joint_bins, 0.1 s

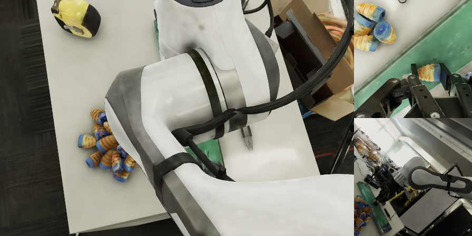R joints -3 37 15 -93 -11 128 -43, 680 110 38, -1 0 -100, -84 54 1, 35. Camera 462 148 700, 26 -2 -97, -8 -100 0

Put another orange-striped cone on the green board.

128 128 128 128 128 128 128 12
